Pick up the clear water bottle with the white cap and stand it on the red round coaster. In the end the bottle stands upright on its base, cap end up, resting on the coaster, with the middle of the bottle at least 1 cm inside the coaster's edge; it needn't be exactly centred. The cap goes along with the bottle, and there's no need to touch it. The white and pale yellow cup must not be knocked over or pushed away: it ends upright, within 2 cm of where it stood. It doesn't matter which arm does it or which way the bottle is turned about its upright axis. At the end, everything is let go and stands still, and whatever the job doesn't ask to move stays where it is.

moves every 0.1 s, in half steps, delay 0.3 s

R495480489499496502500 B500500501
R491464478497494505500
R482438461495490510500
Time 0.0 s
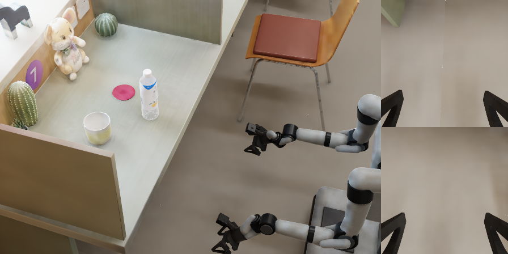C547 R558983674433566534526478594089e668931631 L517983541425565511530520593089e633931516

R479430450491486511500
R476416440491484513500
R475404438492482515500
R471396431490480516500
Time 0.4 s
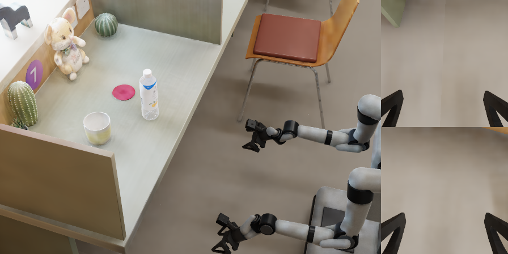C547 R554972670427562530523480595089e669931632 L517983541425565511530520593089e633931516

R474396435490480516500
R474392433491480517500
R474386435493482517500
R477390432492480515500
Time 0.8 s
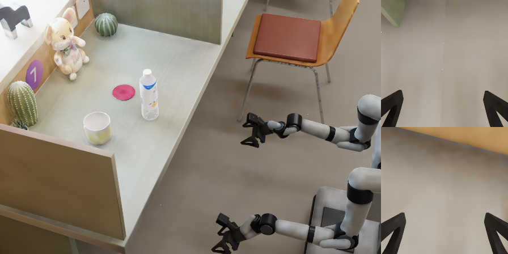C547 R549951658418554518513487598089e670930633 L517983541425565511530520593089e633931516

R477388432491480517500
R481386429491480517500
R482384426491480517500
R486382427491480517500
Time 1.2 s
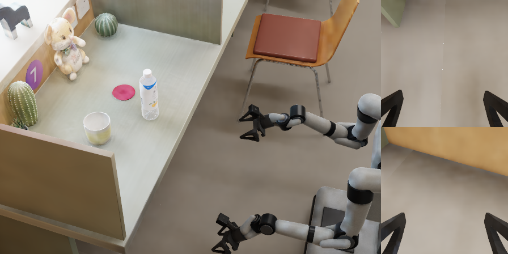C547 R544928646411545506502491600089e666928635 L517983541425565511530520593089e633931516

R489382428491480517500
R492382425491478517500
R494382425491478517500
R499380425491480517500
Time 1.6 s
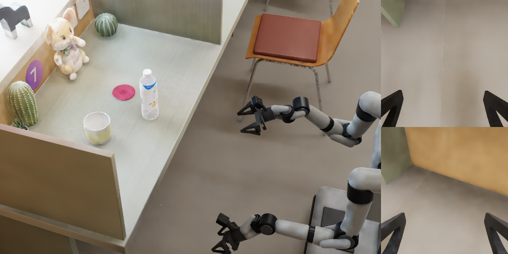C547 R541904632406534493490495599089e659925635 L517983541425565511530520593089e633931516

R502380424491480517500
R506378423491478519500e448464493
R509380424493478517500e448460495
R513384431494484516500
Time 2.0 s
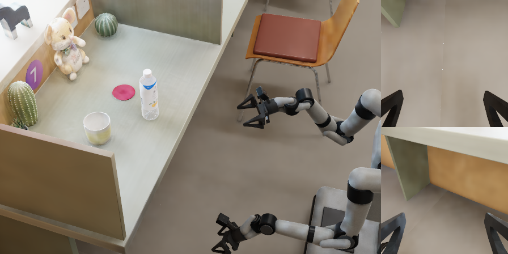C547 R541881618405522479478498598089e649920633 L517983541425565511530520593089e633931516

R515386431494484514500
R517402437494490508500
R516414447
R513434454e457458469
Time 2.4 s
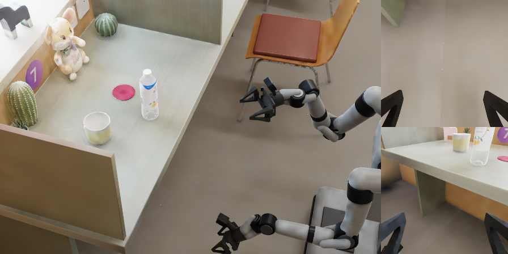C547 R542860606406511467467498594089e639914631 L517983541425565511530520593089e633931516

R509448466e466462477
R503478482
R500494494
R498504499
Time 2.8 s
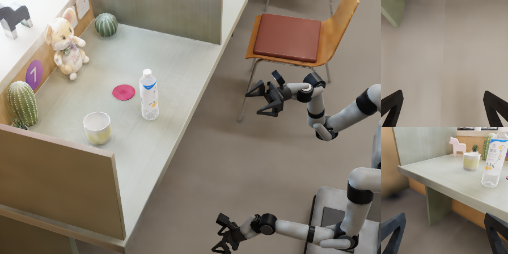C547 R546841594407506463463499593089e628904624 L517983541425565511530520593089e633931516

R496504499
R496506501
R498506501
hold
hold
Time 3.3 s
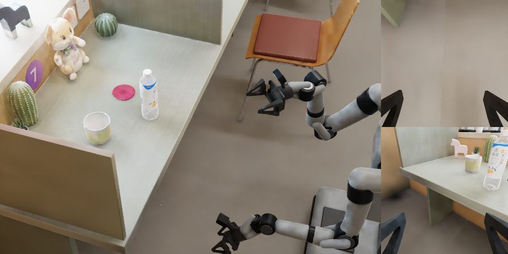C547 R546839593407506463463499593089e626902622 L517983541425565511530520593089e633931516

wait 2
B505500500
B510500500
B515500500
B518500501
B518500500
B518499500
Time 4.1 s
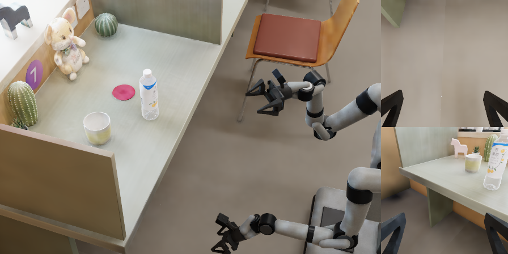C547 R545839593407506463463499593089e625902622 L516983541425565511530520593089e632931517

B518499500
B518499500
B519499500
B519499500
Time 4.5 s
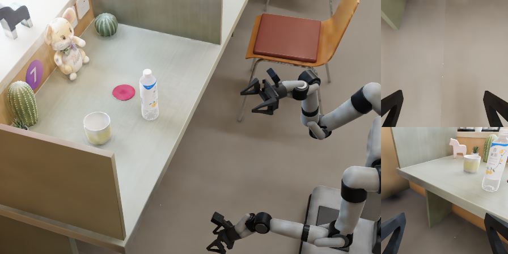C547 R541839594407506463463499593089e621902624 L512983542425565511530520593089e628931518

B519499500
B519499500
B518499500
B518499500
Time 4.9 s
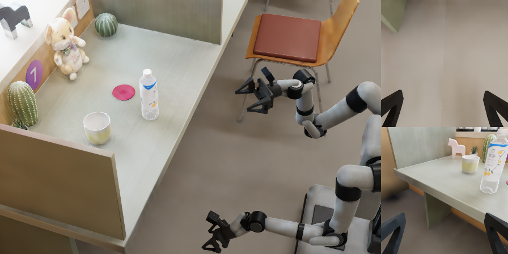C547 R536839596407506463463499593089e616902625 L507983544425565511530520593089e623931519

B518498500
B518498500
B519498500
B519498500
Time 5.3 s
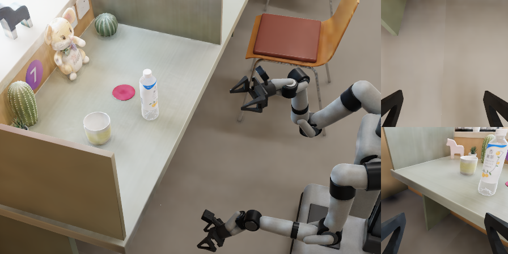C547 R532839597407506463463499593089e612902626 L503983545425565511530520593089e619931521

B519499500
B519499500
B518499500
B518499500
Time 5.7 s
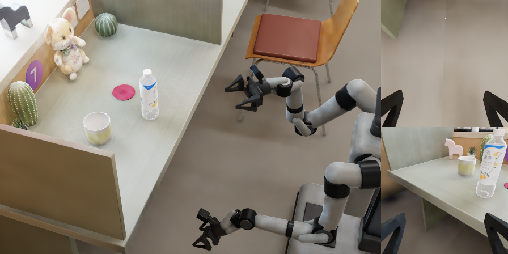C547 R527839599407506463463499593089e607902628 L498983547425565511530520593089e614931522

B518498500
B518498500
B519498500
B519499500
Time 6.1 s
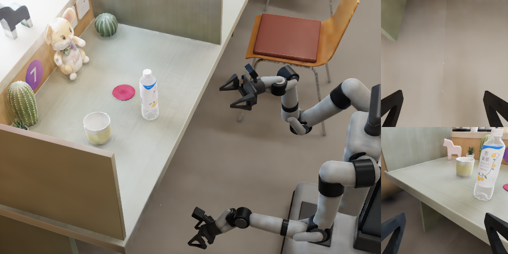C547 R522839600407506463463499593089e602902630 L493983548425565511530520593089e609931524

B519499500
B519499500
B518499500
B518498500
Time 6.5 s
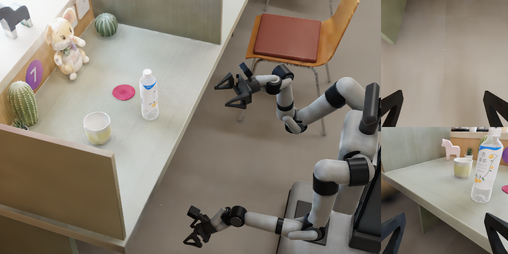C547 R518839602407506463463499593089e598902631 L489983550425565511530520593089e605931525

B518498500
B518498500
B519499500
B519499500
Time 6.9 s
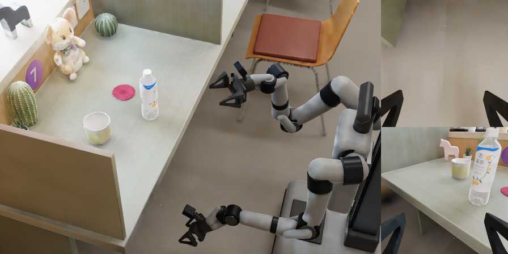C547 R513839603407506463463499593089e593902633 L484983551425565511530520593089e600931527

B519499500
B519499500
B518498500
B518498500
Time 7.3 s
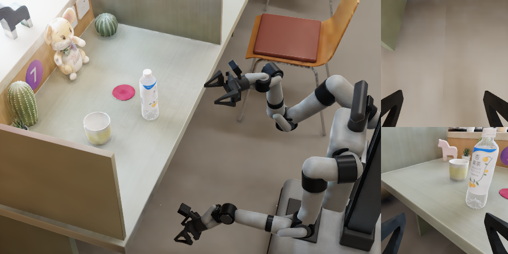C547 R508839605407506463463499593089e589902634 L479983553425565511530520593089e595931528

B518498500
B519499500
B519499500
B519499500
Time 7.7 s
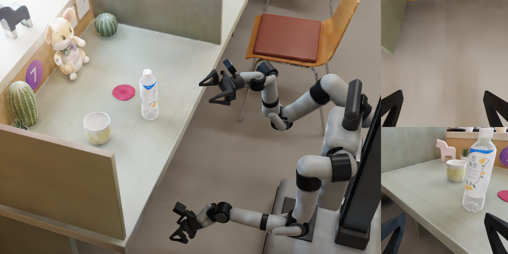C547 R504839606407506463463499593089e584902636 L475983554425565511530520593089e591931530

B519499500
B518498500
B518498500
B518498500
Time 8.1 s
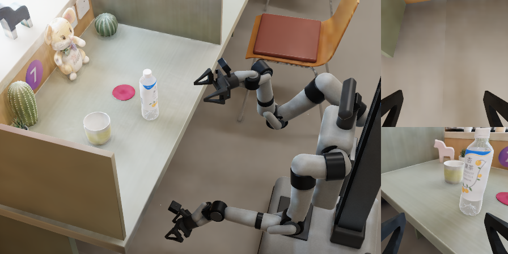C547 R499839608407506463463499593089e579902637 L470983556425565511530520593089e586931531

B518499500
B519499500
B519499500
B519499500
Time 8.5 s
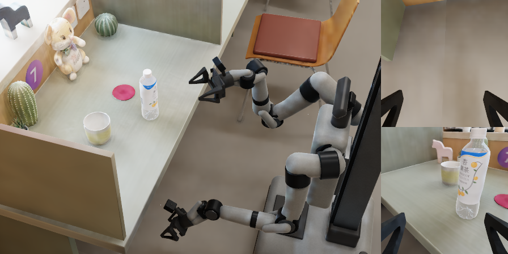C547 R495839609407506463463499593089e575902639 L466983557425565511530520593089e582931533

B519498500
B518498500
B518498500
B518499500
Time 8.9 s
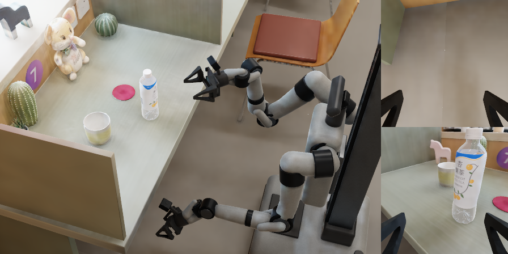C547 R490839611407506463463499593089e570902640 L461983559425565511530520593089e577931534

B518499500
B519499500
B519499500
B519498500
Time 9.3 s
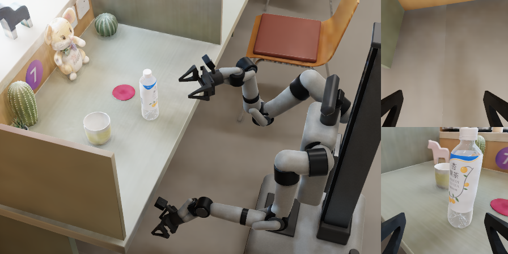C547 R485839612407506463463499593089e566902642 L456983560425565511530520593089e572931536

B519498500
B518498500
B513499500
B508499500
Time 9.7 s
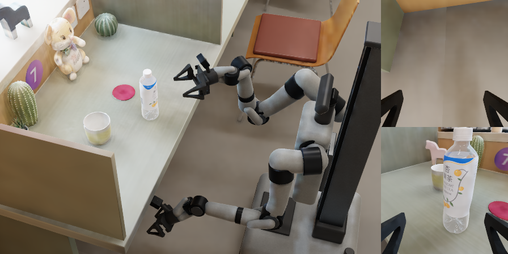C547 R481839614407506463463499593089e561902643 L452983562425565511530520593089e568931537

hold
hold
hold
hold
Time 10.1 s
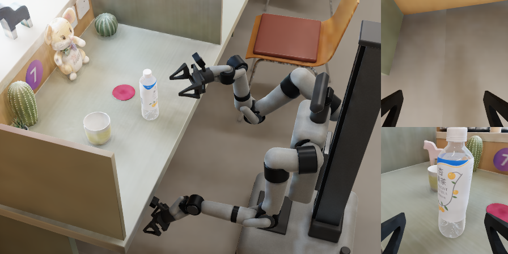C547 R477839615407506463463499593089e558902644 L448983563425565511530520593089e564931539

R479498498501502498500
R457496496503504497500
R437490492503506495500
R431484485505508496500
R432486481505508496500
R439488478503506497500
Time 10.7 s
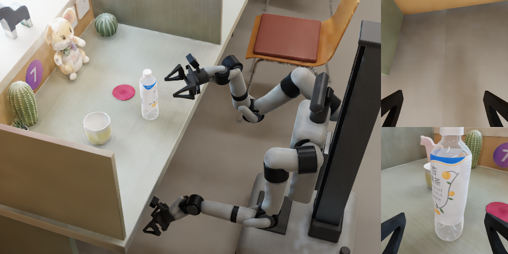C547 R473841615407510464464500593089e557900645 L448983563425565511530520593089e564931539

R449490482
R457490483
R467490487
R473492487e492488481
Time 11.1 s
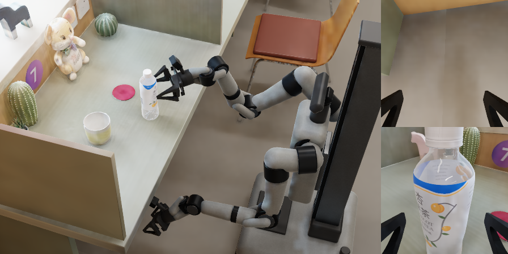C547 R457840611406515468468500595089e552891642 L448983563425565511530520593089e564931539

R486492489501498502460e495496483
R497494490501498502460
R499496498501500502460
R500496500501500502460
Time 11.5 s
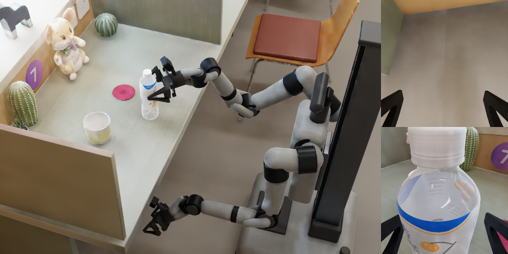C547 R451839610406515470469499595082e550888640 L448983563425565511530520593089e564931539

R500496500501500502460
R499496498501500502460
hold
hold
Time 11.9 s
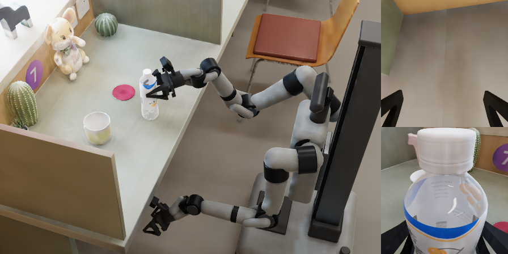C547 R451839609406515470469499595058e550888639 L448983563425565511530520593089e564931539

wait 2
R501484502
R499466502
R489446514500506500490
R482438522500514500490
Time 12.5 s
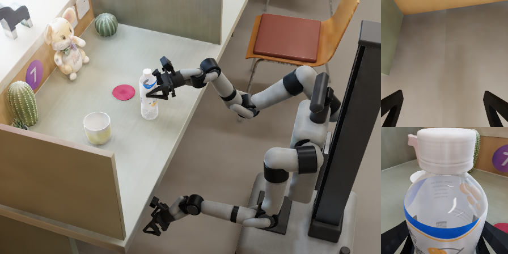C547 R451838609406514469469499595058e549887638 L448983563425565511530520593089e564931539

R461452545500522500490
R446468564502526499490
R432486585502530499490
R426494593500532500490
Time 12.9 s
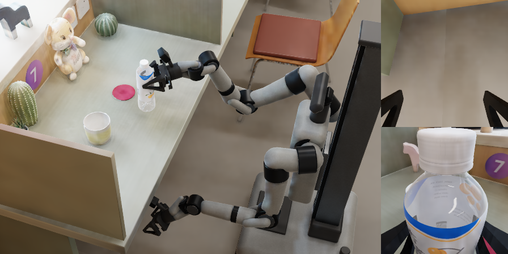C547 R447829612404514475474499597058e547879637 L448983563425565511530520593089e564931539

R433502585500530500490e494452479
R441502570502526501490e496450474
R454512541501518502490
R465520531500514500490
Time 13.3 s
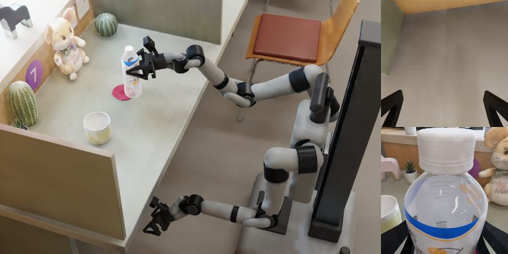C547 R433827630401514495495499600058e546868635 L448983563425565511530520593089e564931539

R480526525500510500490
R491530519
R498518513
R499512511
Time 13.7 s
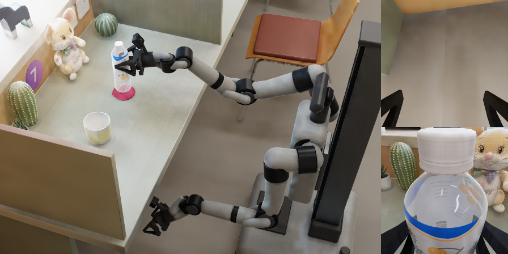C547 R424831639401514507507499600058e545862632 L448983563425565511530520593089e564931539

R503500510
R503498510
R502498508
R502500508
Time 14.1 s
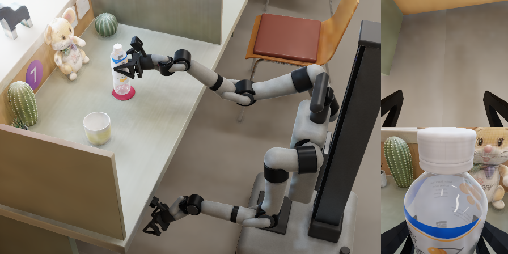C547 R423834640401514508508499600058e545863632 L448983563425565511530520593089e564931539

R500502506
hold
hold
R501510502
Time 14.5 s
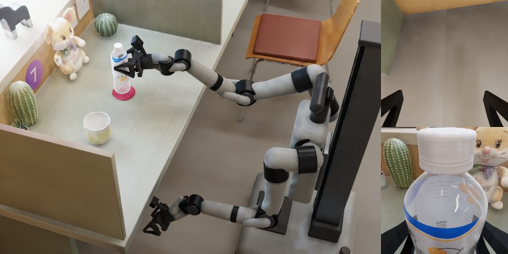C547 R423833641401513509509499600058e545864632 L448983563425565511530520593089e564931539

R501520502
R501524502
R499526504
R501518504
R501512504
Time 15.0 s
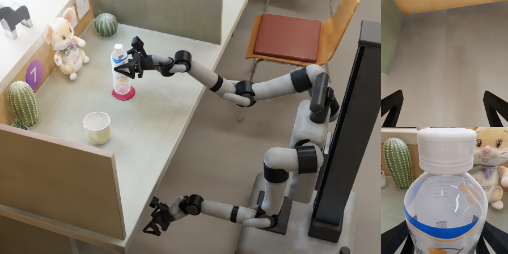C547 R423834640401513509509499600058e545865632 L448983563425565511530520593089e564931539

R501506504
R501504504
R499504502
hold
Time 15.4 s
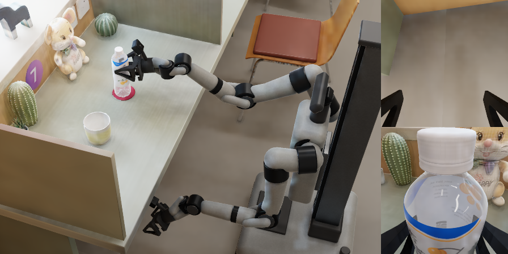C547 R423838640401513509509499600058e545868632 L448983563425565511530520593089e564931539

hold
R501502502
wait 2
R501502502500500500534
R501500502500500500534
R502502501500500500529
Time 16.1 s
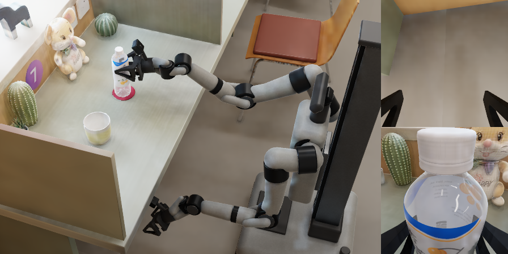C547 R423838641401513509509499600058e545868633 L448983563425565511530520593089e564931539

R506500498500498500510
R520500496
R532500495499500502500
R546502495497500505500e507562494
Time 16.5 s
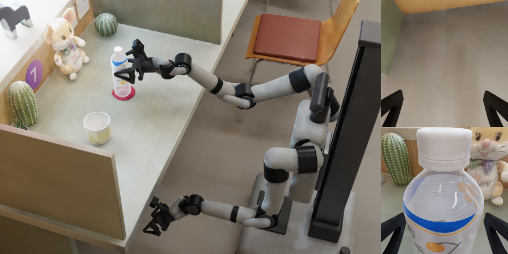C547 R423838641401513509509499600089e545870633 L448983563425565511530520593089e564931539

R557506495497498505500e510570493
R560508497
R559504487499498504500
R550500491
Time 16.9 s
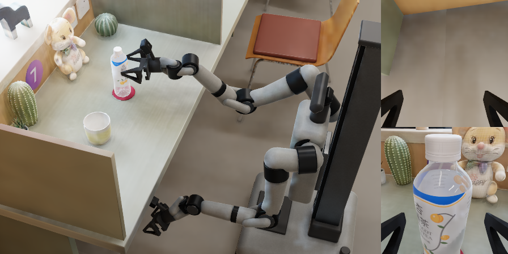C547 R432836641401510510510499599089e546878634 L448983563425565511530520593089e564931539

R539506499499500502500
R519508501e505522490
R506506500e503512489
R500502494
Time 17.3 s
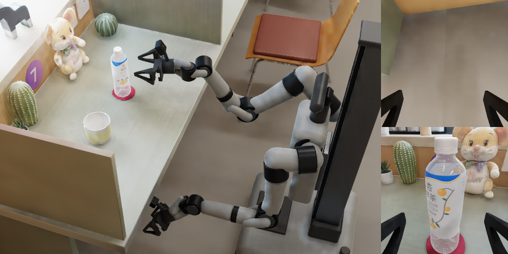C547 R443836639401506509509499600089e548888633 L448983563425565511530520593089e564931539

R500498492
R500498494
R500498494
R501498496
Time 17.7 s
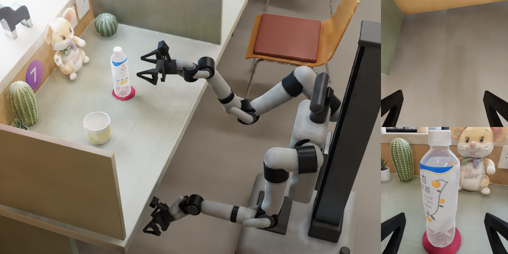C547 R444837640401507511511499599089e549890633 L448983563425565511530520593089e564931539

hold
hold
hold
hold
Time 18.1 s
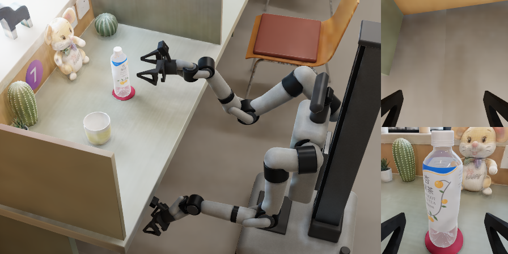C547 R444837640401507509509499600089e549890632 L448983563425565511530520593089e564931539

hold
hold
hold
hold
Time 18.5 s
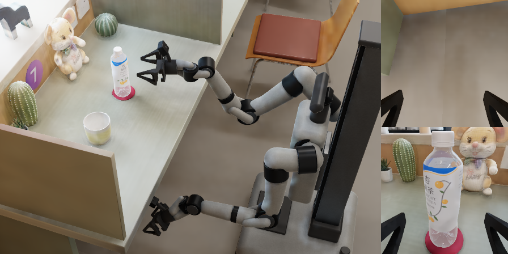C547 R444837640401507509509499600089e549890632 L448983563425565511530520593089e564931539

hold
hold
hold
hold
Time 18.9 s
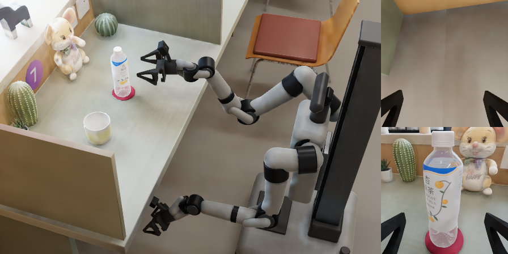C547 R444837640401507509509500600089e549890632 L448983563425565511530520593089e564931539

hold
hold
hold
hold
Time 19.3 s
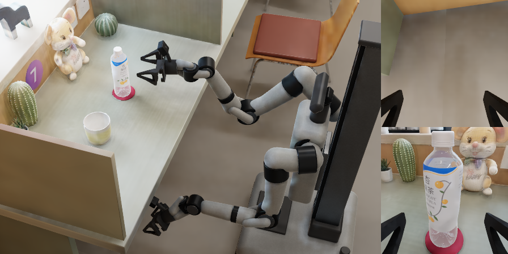C547 R444837640401507509509500600089e549890632 L448983563425565511530520593089e564931539

done
